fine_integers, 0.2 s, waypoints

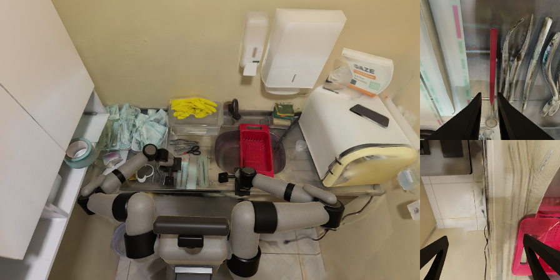R 311 -194 72, 2 -2 -100, 100 -2 2, 89. L 415 149 21, 15 1 -99, -4 100 0, 18. Camera -146 -36 1111, 57 0 -82, 2 -100 2
31139,-19354,7190,22213,21752,-10,8903,41468,14868,2124,-609,29927,114,1849

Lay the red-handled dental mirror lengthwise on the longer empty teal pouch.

31139,-19354,7190,22213,21753,-10,8903,41418,14682,1424,-470,30037,-75,2000
